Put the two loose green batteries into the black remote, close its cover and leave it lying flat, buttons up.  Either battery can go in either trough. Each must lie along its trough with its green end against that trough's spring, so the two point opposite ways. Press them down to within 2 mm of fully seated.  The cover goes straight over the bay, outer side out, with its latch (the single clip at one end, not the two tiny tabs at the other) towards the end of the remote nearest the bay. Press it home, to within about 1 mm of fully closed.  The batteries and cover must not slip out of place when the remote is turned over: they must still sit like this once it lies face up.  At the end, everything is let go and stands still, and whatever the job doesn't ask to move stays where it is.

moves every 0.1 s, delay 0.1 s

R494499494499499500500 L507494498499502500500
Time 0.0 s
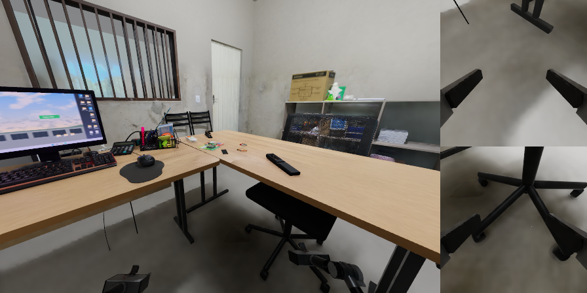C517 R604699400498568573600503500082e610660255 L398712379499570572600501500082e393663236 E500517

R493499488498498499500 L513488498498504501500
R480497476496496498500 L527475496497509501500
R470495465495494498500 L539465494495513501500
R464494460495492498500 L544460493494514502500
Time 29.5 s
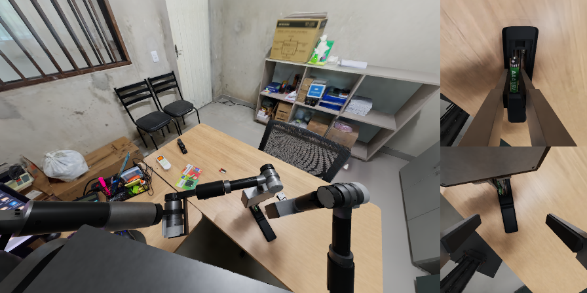C543 R556654313493595529598501521082e580652240 L542685330501600500593499537010e457625308 E514543

hold
hold
hold
L501503501
L501505501
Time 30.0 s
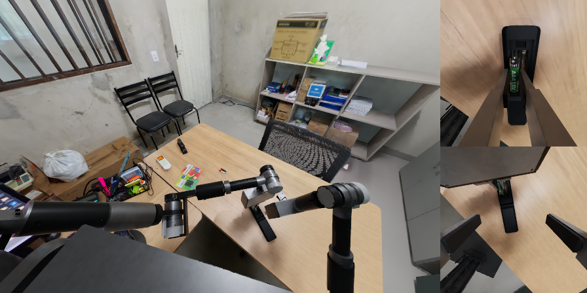C543 R556654313493595529598501521082e580652240 L542686330501600500593499537010e456625308 E514543

L500505501
L500504501
L500503501
L501503501
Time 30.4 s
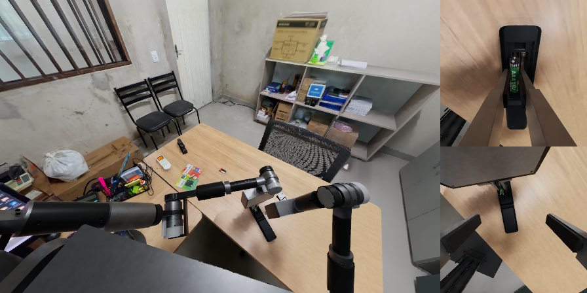C543 R556654313493595529598501521082e580652240 L542688331501600500593499537010e456625308 E514543

hold
hold
hold
hold
L500499500500500500514
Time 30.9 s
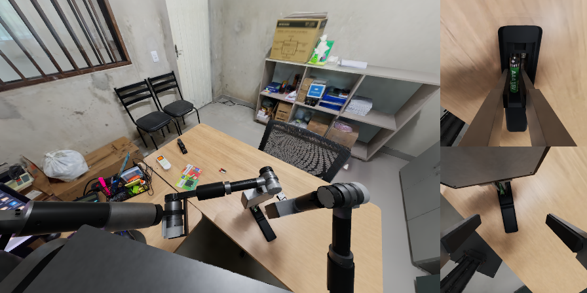C543 R556654313493595529598501521082e580652240 L542689331501600500593500537014e457625308 E514543

L500499500500500500505
L500500500500500500495
hold
hold
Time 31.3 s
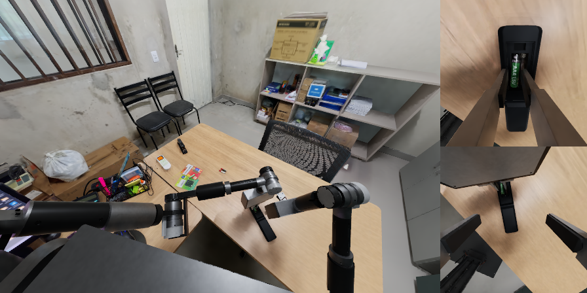C543 R556654313493595529598501521082e580652240 L542689331501600500593500537015e457625308 E514543

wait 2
L500497500
L500494500
L502496500500500500495
L504498500500500500495
L502502500500500500495
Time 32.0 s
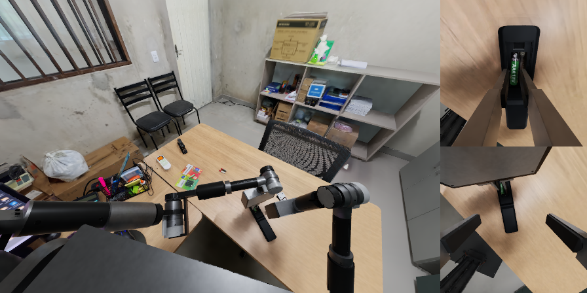C543 R556654313493595529598501521082e580652240 L543687331500600500593500536012e457624308 E514543

L501504500500500500495
L500506500500500500495
L500506500500500500495
L499506500
